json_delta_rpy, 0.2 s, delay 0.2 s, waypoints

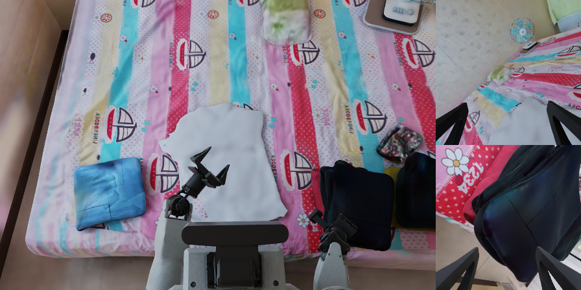R 266 -389 222, 39 -40 -83, 58 -59 56, 65. L 488 29 336, 78 -63 1, -52 -66 -54, 89. Camera 54 26 1418, 41 0 -91, -1 -100 -1

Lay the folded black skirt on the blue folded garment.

{"right": {"position": {"x": 1.5, "y": 2.6, "z": -33.3}, "rotation": {"roll": 0.6, "pitch": 0.3, "yaw": 0.1}}, "left": {"position": {"x": -0.6, "y": -0.6, "z": 0.3}, "rotation": {"roll": 0.4, "pitch": 0.3, "yaw": 0.0}, "grip": 1.00}}
